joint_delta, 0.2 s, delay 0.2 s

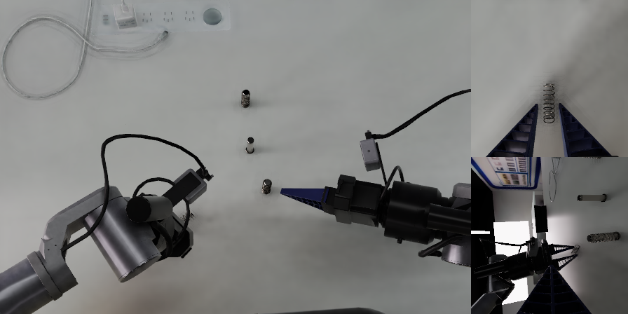R joints -60 -59 108 -80 -45 -52 15, 366 -78 134, 36 91 -21, -5 -20 -98, 0. L joints -37 45 -55 -103 44 64 79, 348 110 13, 22 -26 -94, -76 -65 0, 31. Camera 131 22 1125, 29 -2 -96, -7 -100 0

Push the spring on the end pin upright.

R500500500500500500500501 L499499501504503497504501
